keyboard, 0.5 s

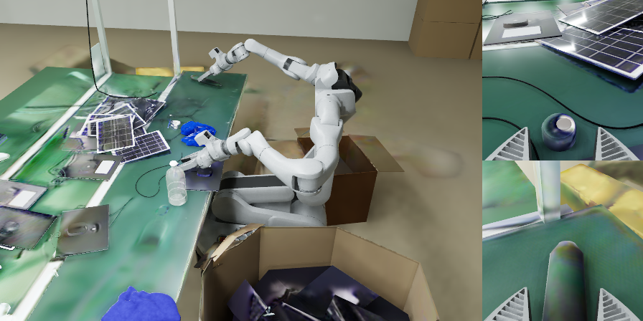R -220 1002 2331, -64 63 44, 57 0 82, 64. L -252 1015 1451, -81 52 27, 32 0 95, 61. Camera 1037, 0 56 83, 100 0 0

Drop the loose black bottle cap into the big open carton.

R> d11 r22 s8 z2 L> a9 f4 w3
